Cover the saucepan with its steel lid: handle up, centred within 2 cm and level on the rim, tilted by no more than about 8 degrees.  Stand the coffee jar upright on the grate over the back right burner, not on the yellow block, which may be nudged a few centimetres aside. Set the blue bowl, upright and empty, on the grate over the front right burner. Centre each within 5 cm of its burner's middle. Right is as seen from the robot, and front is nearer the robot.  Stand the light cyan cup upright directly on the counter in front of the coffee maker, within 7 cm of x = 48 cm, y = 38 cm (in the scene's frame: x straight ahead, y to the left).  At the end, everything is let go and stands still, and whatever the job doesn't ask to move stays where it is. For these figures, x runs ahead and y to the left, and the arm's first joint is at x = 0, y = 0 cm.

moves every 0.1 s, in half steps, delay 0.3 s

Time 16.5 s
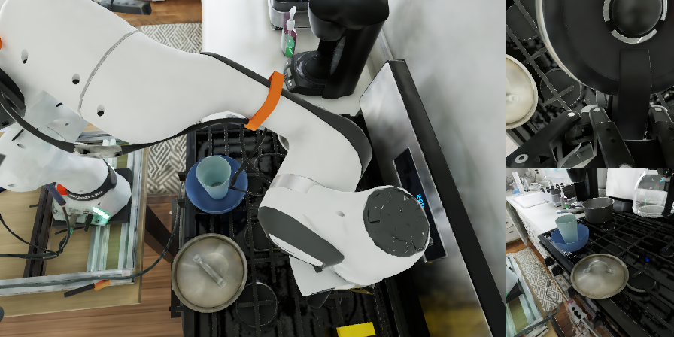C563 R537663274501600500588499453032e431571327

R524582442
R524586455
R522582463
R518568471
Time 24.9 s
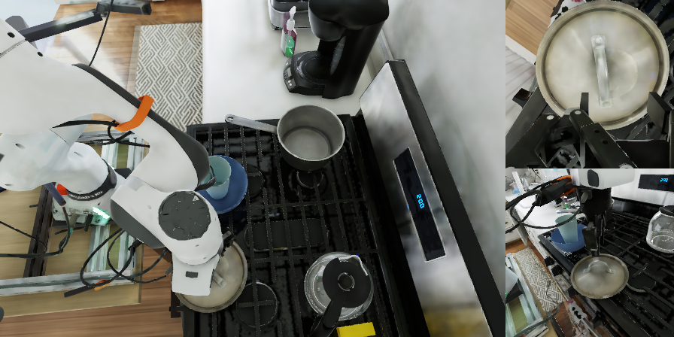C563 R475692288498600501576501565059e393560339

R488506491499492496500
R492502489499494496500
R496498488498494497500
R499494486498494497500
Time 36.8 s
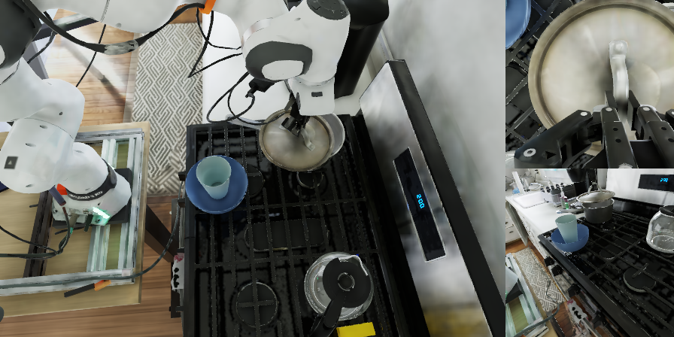C563 R529670364500600500565500576015e418564347

R515504516
R531510534
R547516553
R559524566
R563536568
R561540562
R550538547
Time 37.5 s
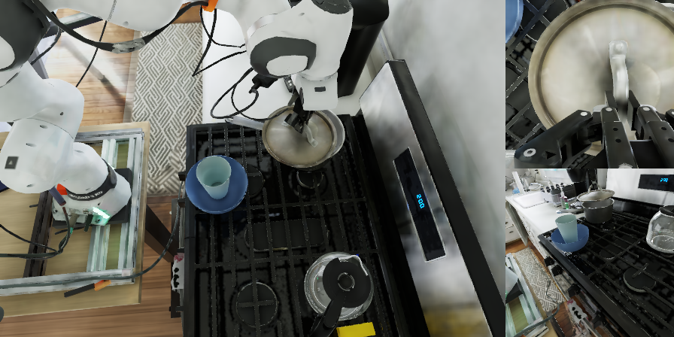C563 R532670368501600499565500576015e421565347

R541538534
R531538524
R524534519
R519528516
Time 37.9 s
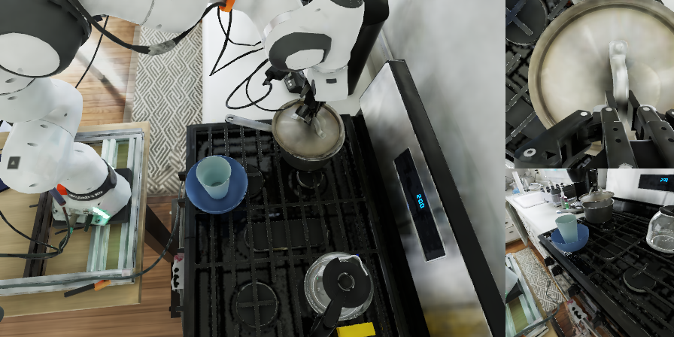C563 R539675376500600499565501576015e429568348

R517524512
R516524511
R514522509
R514524509
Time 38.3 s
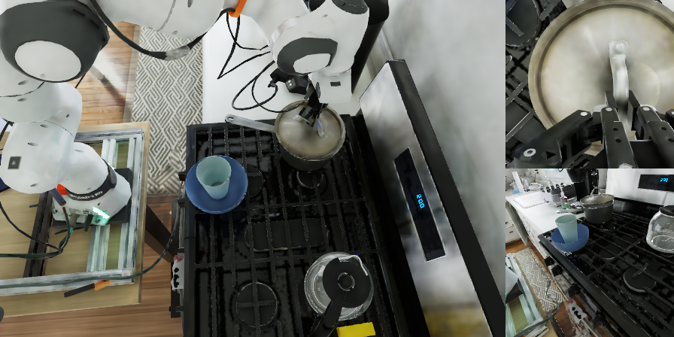C563 R541679377499600499565502576015e433571349

R514526509504500495490
R514526509504500495490
R514522509504500495490
R512516509504500495490
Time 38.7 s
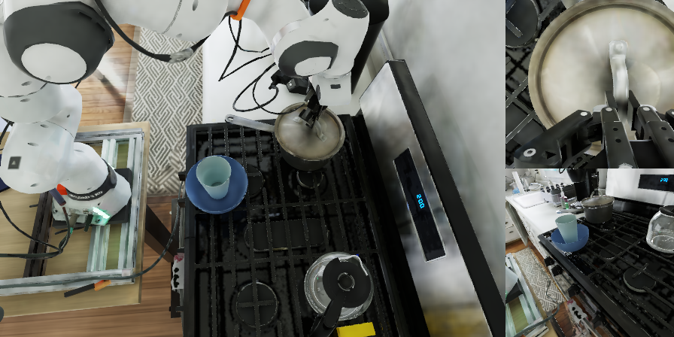C563 R541681378498600499565503576015e435572349

R512512509502500493490
R512514509502500493490
R512514509502500493490
R510514507
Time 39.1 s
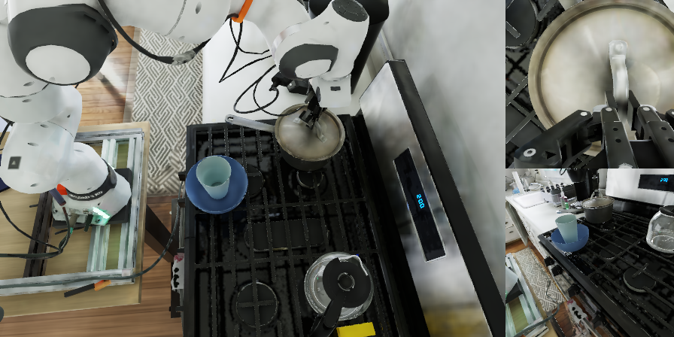C563 R541683378498600499565502576015e435572349

R506512505
R501510502
R500506500
hold
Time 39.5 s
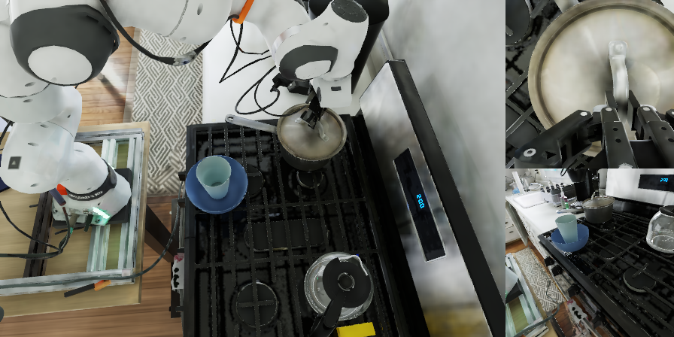C563 R542683379499600500565501576015e436572349

hold
hold
hold
R499498498500500500530
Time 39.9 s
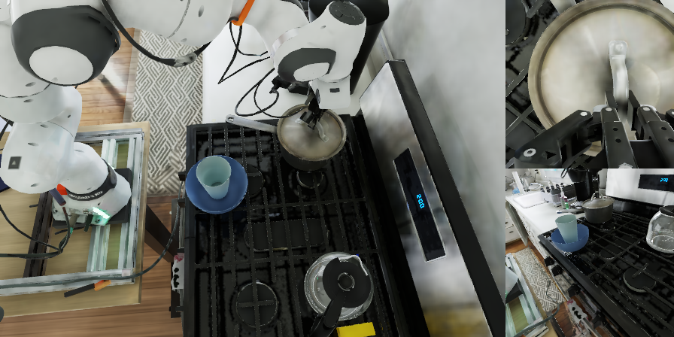C563 R543685379500600500565500576015e436572349

R499498498500500500530
R499498498500500500530
R496498498500500503521
R494498499500500503511
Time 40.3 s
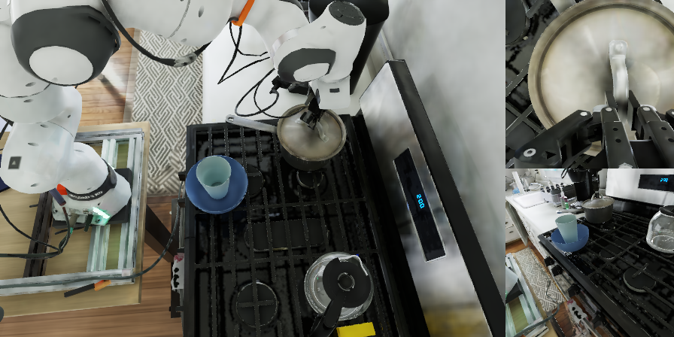C563 R543685379501600500565499576019e436572349

R494498499
R494498499
R494498499
R494498499
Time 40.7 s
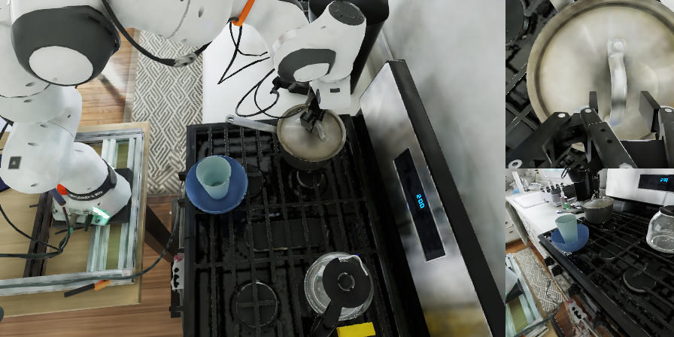C563 R543684379501600500565499576045e436572349

R494498499
R494498499
R497498500
hold
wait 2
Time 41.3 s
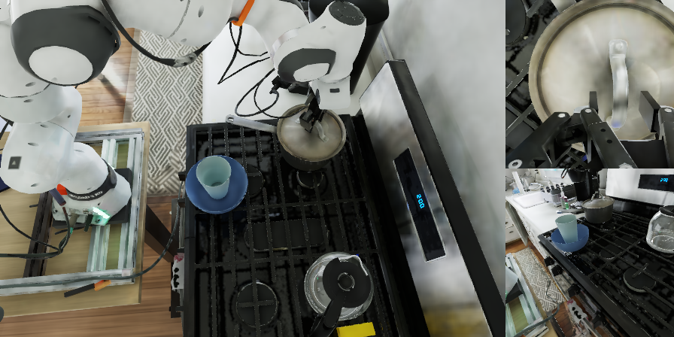C563 R543684379500600500565500576045e436572349

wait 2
R501474502
R501450502
R481438494
R460438487500498500500
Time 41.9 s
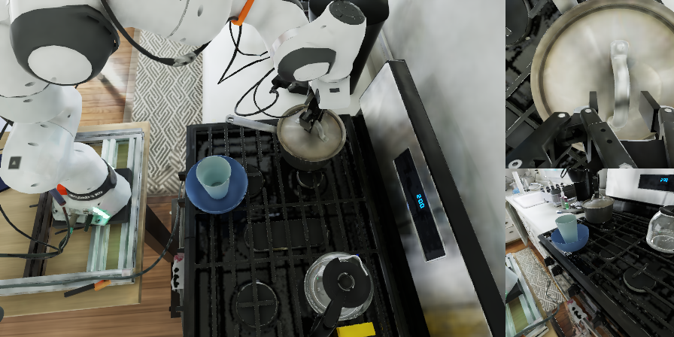C563 R542684379500600500565500576045e435572349

R434454479500492500500
R414474472500488503500
R399490465498484504500
R394500462498482504500
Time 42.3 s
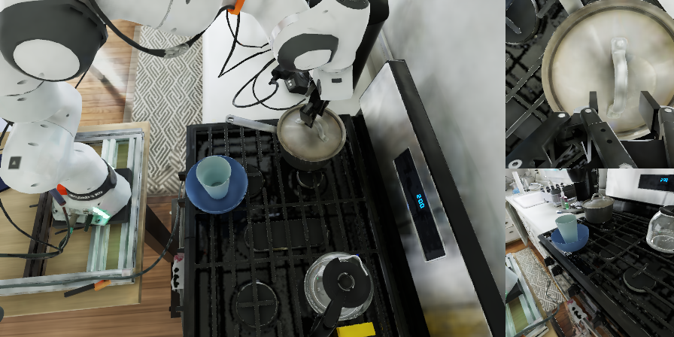C563 R541676378500600498565501576045e432570349

R394504462498482504500
R396506461498482501500
R397508459498482501500
R397508459498482501500
